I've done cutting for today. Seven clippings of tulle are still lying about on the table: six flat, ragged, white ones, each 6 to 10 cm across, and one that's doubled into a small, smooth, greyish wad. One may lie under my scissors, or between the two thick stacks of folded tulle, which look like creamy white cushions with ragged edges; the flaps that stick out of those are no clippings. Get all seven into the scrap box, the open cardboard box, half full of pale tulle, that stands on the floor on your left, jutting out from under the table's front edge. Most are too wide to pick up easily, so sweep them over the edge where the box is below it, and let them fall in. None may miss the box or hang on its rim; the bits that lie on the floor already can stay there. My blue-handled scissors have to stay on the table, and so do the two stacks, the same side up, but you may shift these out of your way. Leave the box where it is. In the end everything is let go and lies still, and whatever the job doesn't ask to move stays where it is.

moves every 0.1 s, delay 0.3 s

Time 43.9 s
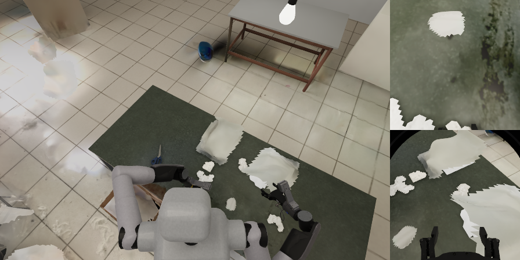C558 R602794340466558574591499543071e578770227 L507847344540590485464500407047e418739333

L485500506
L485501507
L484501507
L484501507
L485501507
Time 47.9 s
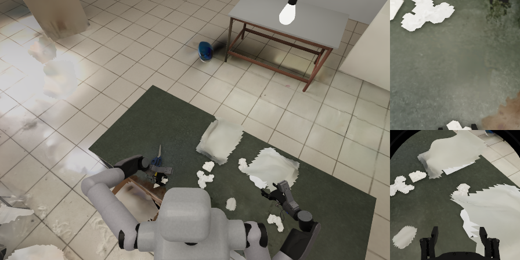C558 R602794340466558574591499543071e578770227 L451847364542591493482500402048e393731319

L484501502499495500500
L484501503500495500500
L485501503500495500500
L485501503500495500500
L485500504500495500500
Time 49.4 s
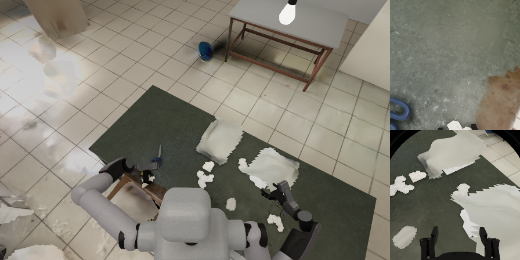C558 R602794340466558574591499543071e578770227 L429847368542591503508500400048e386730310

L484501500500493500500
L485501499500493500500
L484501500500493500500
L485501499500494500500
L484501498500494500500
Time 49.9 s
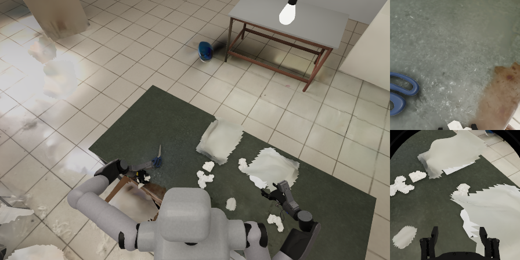C558 R602794340466558574591499543071e578770227 L420847368542591509521500402048e383729306

L484500497500494500500
L484501497500495501500
L485501497500495501500
L485501496500495500500
L484501495500495500500
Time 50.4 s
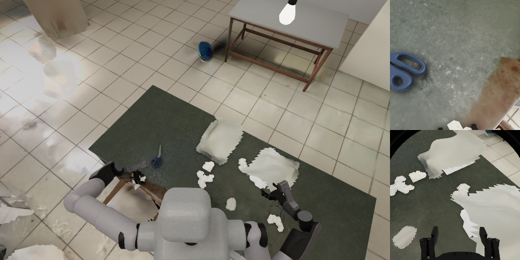C558 R602794340466558574591499543071e578770227 L414847367541591512529500404048e381729303

L485501496500495500500
L485501496500497500500
L485501495
L484501494
L484501493
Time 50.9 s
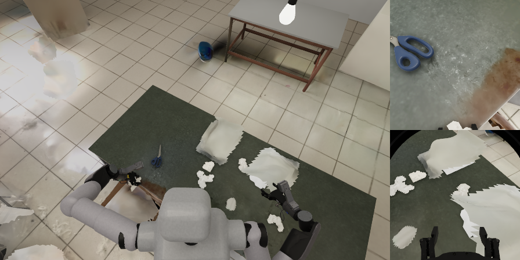C558 R602794340466558574591499543071e578770227 L407847366540591515536500407048e380728300

L490501495
L493491496
L493479496
L514469501501502497500
L539465505502505495500
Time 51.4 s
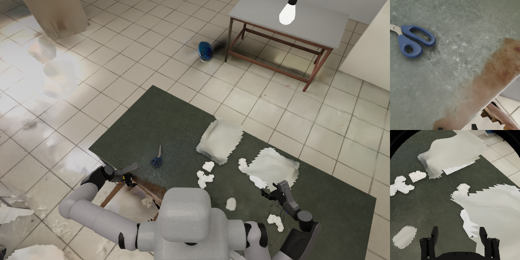C558 R602794340466558574591499543071e578770227 L401846363540591515536499407048e378727297

L552463506503507493500
L551463505503507493500
L550464504503507494500
L551463505503507494500
L530477504501505496500
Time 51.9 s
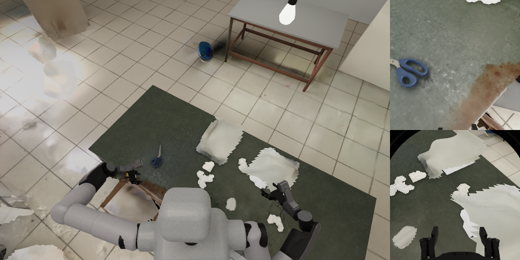C558 R602794340466558574591499543071e578770227 L415831364547587513529499404048e376722292

L509491502
hold
hold
hold
R497503502499498499500e503499501
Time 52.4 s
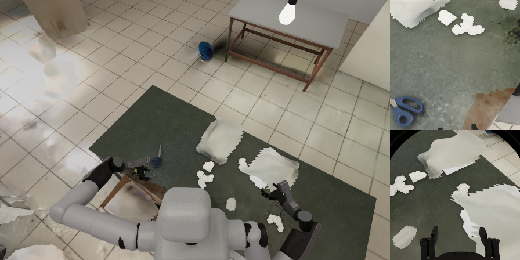C558 R602794340466558574591499543071e579770227 L430820365553584511521500402048e376720292

R488512506497494497500e511497503
R476524511494487494500e522493505
R465536511491481492500e531489509
R457546505490476489500e537485512
R453553495488473488500e539481514
R454558483487472487500e540479517
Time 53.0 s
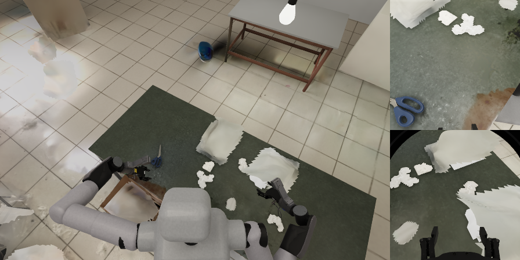C558 R595801343461565566584497553071e584768229 L430820365553584511521500402048e376720292

R460557472487472487500e538477519
R467553463488473488500e534478519
R478545461489476490500e528480518
R486535464491482492500e520484515
R494521477495489495500e512489509
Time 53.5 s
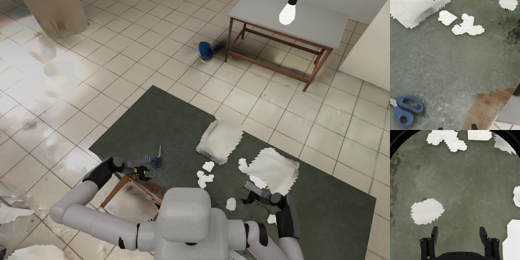C558 R574828336456584531550494587071e602759236 L430820365553584511521500402048e376720292

R497508489497495499500e505495504
R501502497
hold
hold
hold
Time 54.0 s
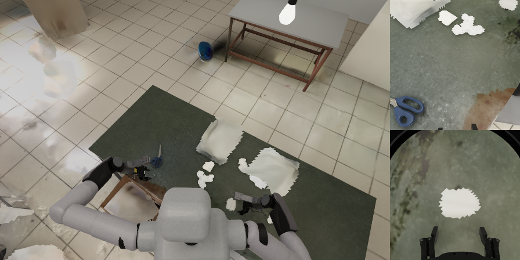C558 R569840324459591512529500596071e610753242 L430820365553584511521500402048e376720292

L502502502501500501500e501501502
L508505506501502502500e504503510
L517511512501506504500e509508521
L528516518502509506500e514514530
L542520521502510506500e520521536
L557523521503510504500e527528539
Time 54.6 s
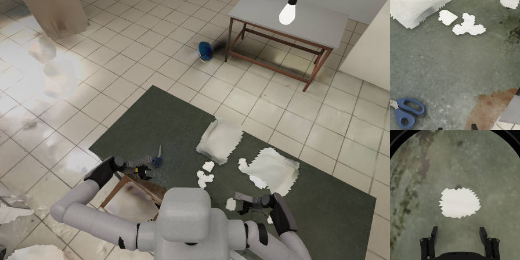C558 R569840324459590512529501596071e610753242 L432821367552585511519501402048e377722295

L572525520503510502500e533535539
L586526514503510499500e540543537
L598525508503508496500e547549530
L604523500501505494500e551552522
L607518493499502492500e555553513
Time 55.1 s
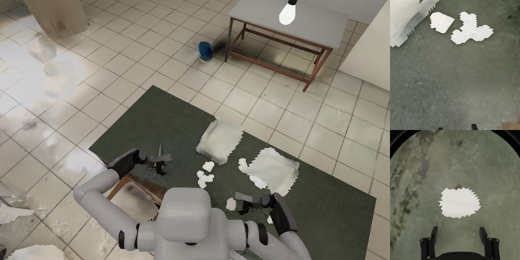C558 R569840324459590512528501596071e610753242 L458831379546589508502508400048e389734312

L605513486498500490500e556551504
L597510481497498490500e555548496
L586507477495496490500e552542490
L574504477494495491500e546534486
L558502479494495493500e539526486
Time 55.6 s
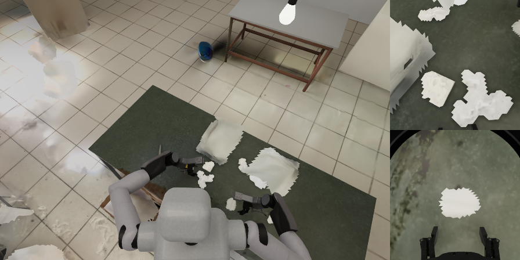C558 R569840324459590512528501596071e610753242 L508840379555583507498509400048e414758321

L543501483495496494500e529519487
L525501490496497496500e518511491
L510502496e508505496
L502501499
hold
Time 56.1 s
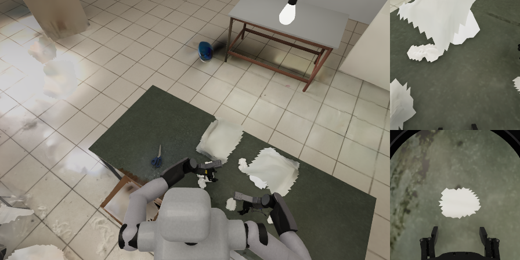C558 R569840324459590512528501596071e610753242 L538841370565576505506501400048e433772316

hold
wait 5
R500502500500500500471
R500504500500500500471
R500504500501500499481
R500504500
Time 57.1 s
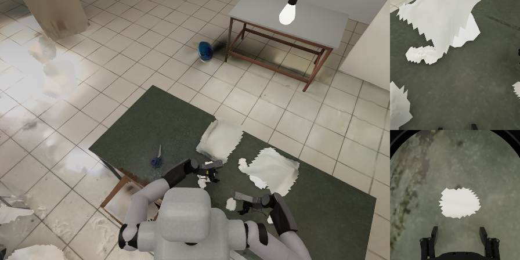C558 R569840324459590512528501596065e610753242 L539841370566575504507500400048e435773315

R498504499e504496503
R499504498e505495504
R501505497
R500505498
R500505499
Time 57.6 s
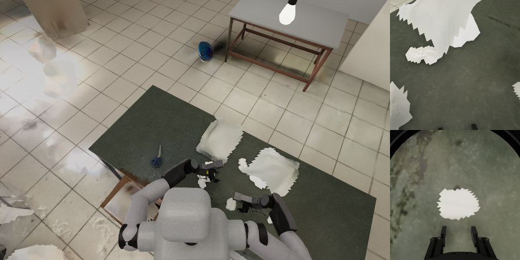C558 R569842325459591513529499596041e611753243 L539841370566575504507500400048e435773315

R500504500
R500504500
R500504500
R500504501
R500504500
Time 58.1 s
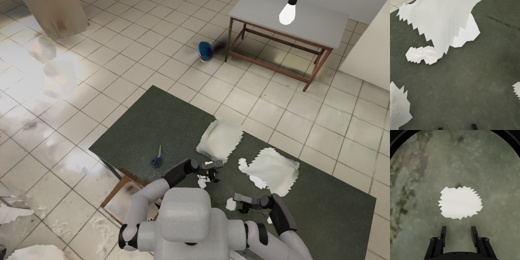C558 R569844324460591512528500596041e611753243 L539841370566575504507500400048e435773315

R499504500
R499504500
R500504501
R500504501
R500504500
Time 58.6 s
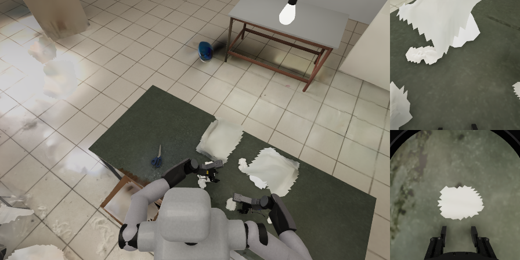C558 R569846324460591512528500596041e611753244 L539841370566575504507500400048e435773315

R499504500
R500505500
R500504500
R500504500
R500500500
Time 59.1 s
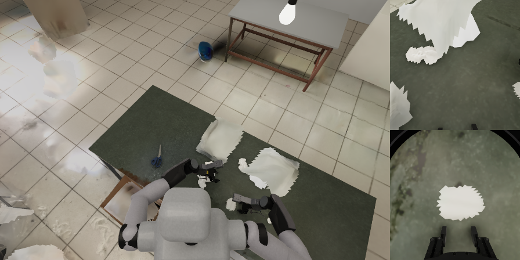C558 R569847324460591512528500596041e611754244 L539841370566575504507500400048e435773315

R500500500
hold
hold
hold
R497499500e500501500
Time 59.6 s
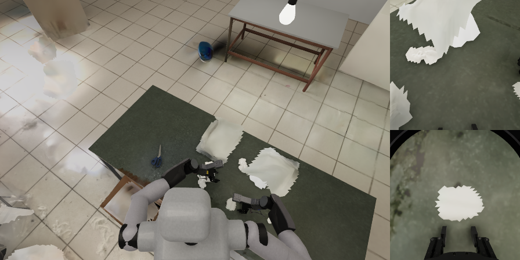C558 R569848325460591513528499596041e610755245 L539841370566575504507500400048e435773315

R491498501e499502501
R489497502e499503502
R493498502e499502501
R498499501
hold
hold
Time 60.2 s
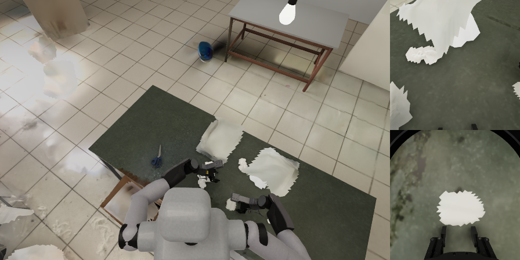C558 R567847325460591512528500596041e610755245 L539841370566575504507500400048e435773315

hold
L500506500500500500513
L500512500500500500513
L499516499500500501508
L494513499
L489508499
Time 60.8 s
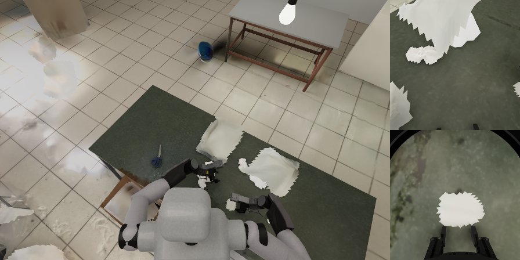C558 R567847325460591512528500596041e610755245 L539842370566575505507500400055e435773315

L490505500
R494500502 L489503499
R488500504 L487500498
R484499506 L483501499500501501500
R485499506 L484500500
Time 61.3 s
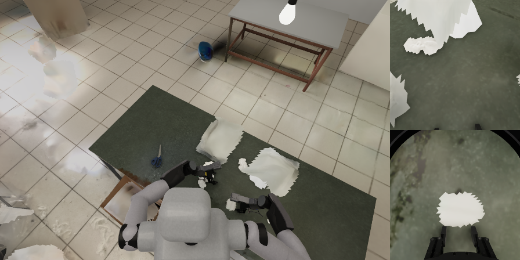C558 R566847325460591512529500596041e610756245 L536847370565576505507500400060e434774314

R485499506 L485499500
R485499506 L484500500
R484499507 L484500499500500501500
R484499506 L485500499
R484499506 L485500499
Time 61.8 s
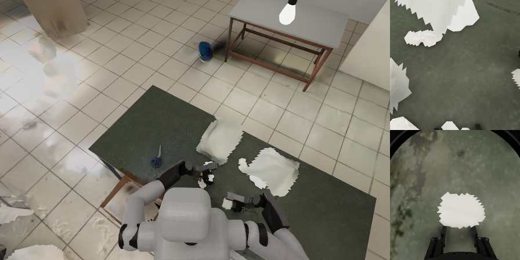C558 R560847327460591512529500596041e609758247 L529847369564576504506500400060e429773313

R485499506 L484500499499501501500
R485499507 L484500499
R484499506 L484499500500501500500
R484499506 L484499500500502500500
R484499506 L484499500
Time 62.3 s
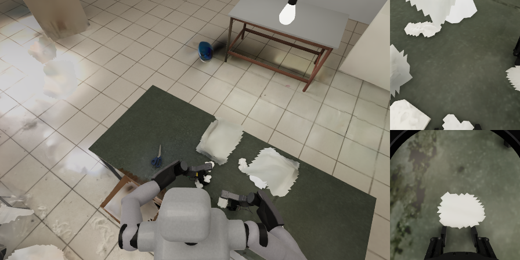C558 R553847329460591512529500596041e607762250 L521847368563578503506500400060e423773311

R484499506 L485499500500501501500
R484499505 L485499500
R484498505 L485499500
R485498505 L484500500500501501500
R484499506 L484500500
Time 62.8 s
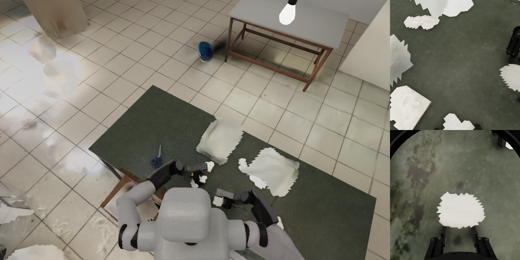C558 R545847331460591512529500596041e605766253 L514847368562578502504500400060e418771310

R484499506 L484499501
R484499505 L484499501501501500500
R485500505 L484499501
R485500505 L484499500500501501500
R485500505 L484500499
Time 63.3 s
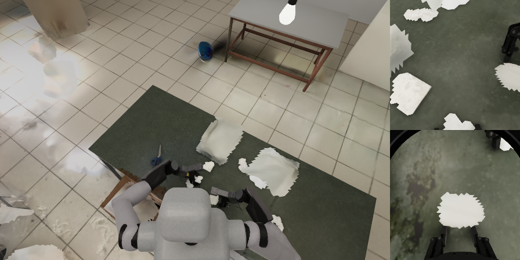C558 R538847334460591513529499596041e602770256 L506847367561579501502500400060e413769309

R485499505 L485499500
R485499505 L484499501
R485500506 L484500501500501501500
R485500505 L484500500
R485500505 L484499501
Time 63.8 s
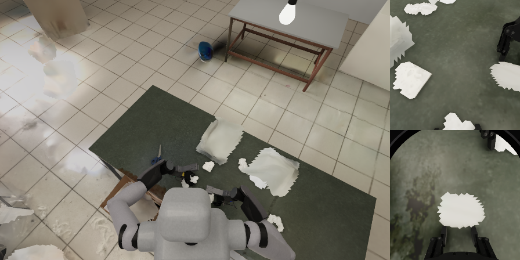C558 R531847336460591513529499596041e598774259 L499847367561579501501500400060e409768308

R485500505 L483499501
R485499505 L484499501500500501500
R485499505 L484500500
R485500505 L485499500
R485500505 L484499501
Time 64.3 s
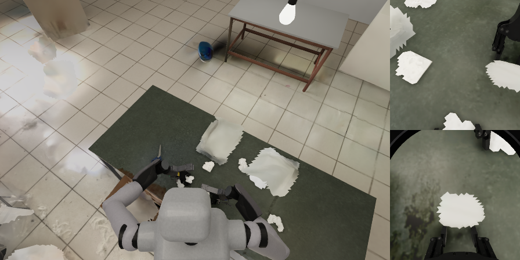C558 R524847338460591513529499596041e594778263 L491847367560580501500500400060e405766306

R485500505 L484499500499500501500
R485500505 L484500500
R485500505 L484499501
R485499505 L484499502
R485499505 L483499502
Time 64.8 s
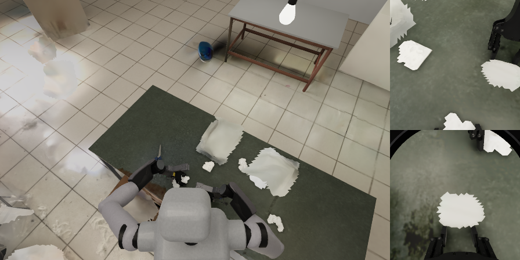C558 R517847340460591513529499596041e590781267 L484847367558581500500500400060e401764305

R485500505 L484499501500500501500
R485500505 L484500501
R485500505 L484499501
R485499505 L483499501
R485500505 L483500501500499501500
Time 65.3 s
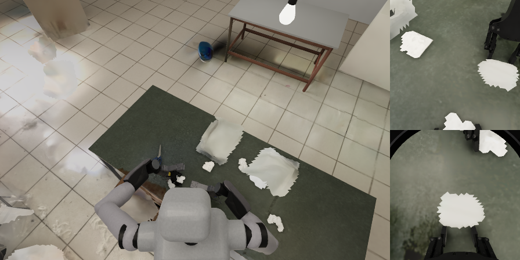C558 R510847342460591513529499596041e585783271 L477847367558582500500500400060e398762303

R485500505 L483500501
R485500505 L484500500
R485499505 L483500501500499501500
R486499505 L484500500
R486500505 L484499500
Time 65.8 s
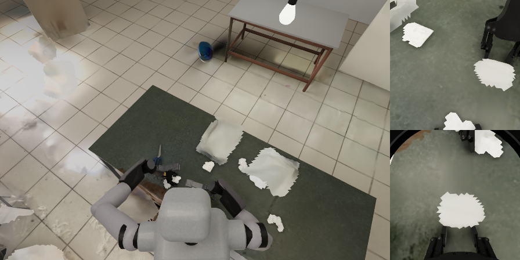C558 R502847344460591512529500596041e580785275 L469847367557582500500500400060e395760301

R486500505 L484499500
R485500505 L483500501500499501500
R485500506 L483500500
R485500506 L484500500
R486499506 L484500500500499501500
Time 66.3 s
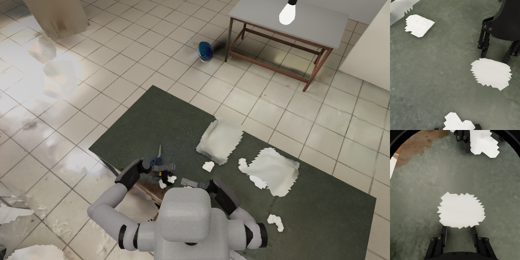C558 R495847346460591512529500596041e575787278 L462847367556583501501500400060e393758300

R485499505 L483500500
R486500505 L484499500
R488500504 L484499500500498500500
R490500504 L483500501
R490500504e488502502 L483500500500499501500
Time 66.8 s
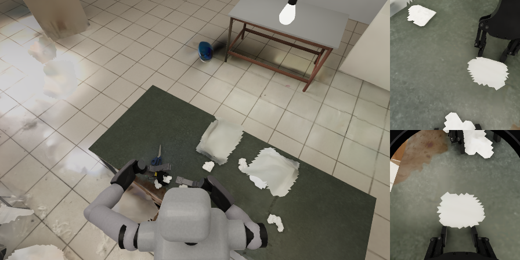C558 R487847349460591512529500596041e569788282 L454847367555584502502500400060e390756298

R490500504e487502502 L484500500
R490499503 L484499500500499501500
R491500503 L483499501499498501500
R491500503 L483499500
R490500503 L484500501500498500500
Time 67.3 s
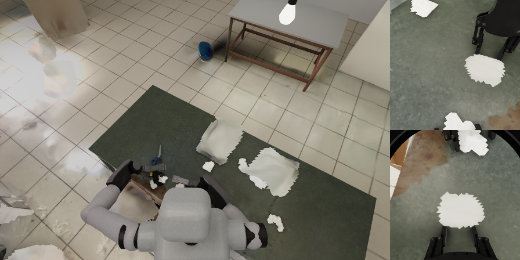C558 R482847350460591513529500596041e564789283 L446847367553584503504501400060e388754296

R496497502 L483499501
R501494501 L483500500500498501500
R504493500 L483500499
R504493500 L484500499500498501500
R504493499 L483499499
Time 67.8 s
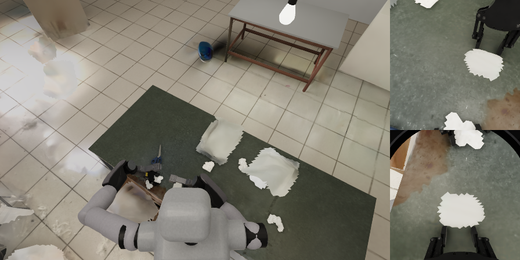C558 R479846351460591512529500596041e561789285 L439847367553585504507500400060e387753295

R504493499 L483499500500498501500
R504493500 L483500500
R504493500 L484500500
R508493500500500502500 L484499499500498500500
R512492500501500503500 L484499499500497501500
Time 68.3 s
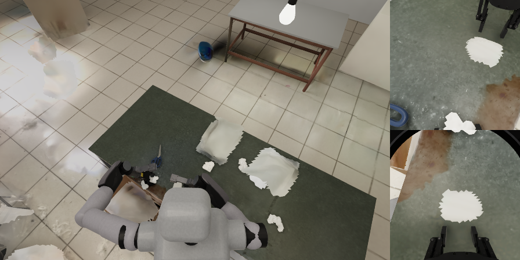C558 R481843350460591512529500596041e564788285 L431847367551586505510500400060e385751293

R515493499501500503500 L484500499
R513493497500499504500 L484499499500498500500
R514494498500500504500 L483499499500497500500
R514494498501500503500 L483500499
R514493498501500503500 L484500499500498501500
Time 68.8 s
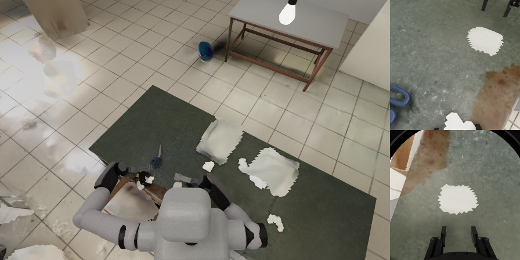C558 R485839350455588513528500596041e568788283 L425847366550586507512500401060e383749292

R514493498501500503500 L484499499
R510496498 L489499499
R504499498 L488499499500499501500
L486499498499498501500
Re507497504 L483499498
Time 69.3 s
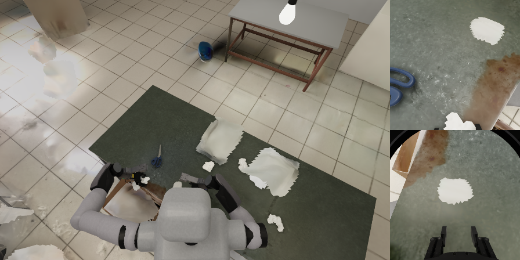C558 R492835350450585515528500596041e574787278 L418847366549587508515500401060e382748290

Re507497504 L484499498
R502500501 L483499498
L483499498500498501500
L483499498
L484500498
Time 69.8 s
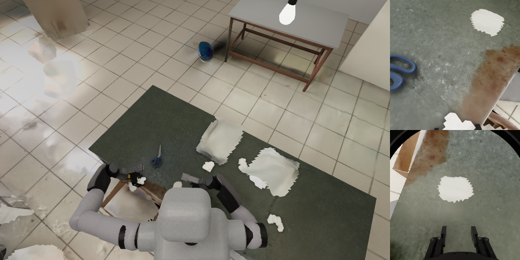C558 R492835350450585515528500596041e576787279 L411847364548587508517500401060e382747289

L484500498
L484499498
L484499498500499501500
L483499498
L483499497
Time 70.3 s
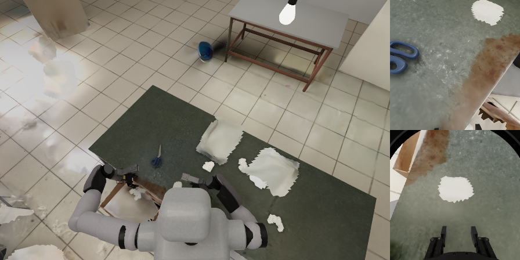C558 R492835350450585515528500596041e576787279 L403848363547588509518500402060e381746289

L487493498
L492487499e494487499
L495483501e493486498
L494485501
R520487498502499507500 L516477497500509502500
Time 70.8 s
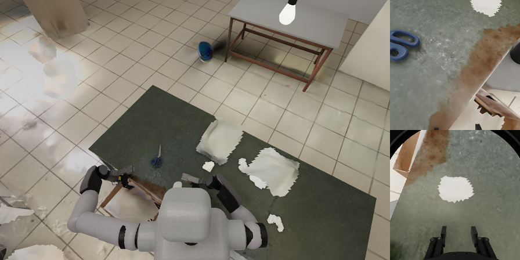C558 R492835350450585515528500596041e578786278 L398845362547588509519500402060e380744288

R541473497504499513500e539485470 L539468495501517502500
R557472496504500513500e546479463 L551462495501521501500
R557473495504500513500 L549463494501520502500
R536486496502501507500 L529477499501512501500
R515500497 L510491501501504500500
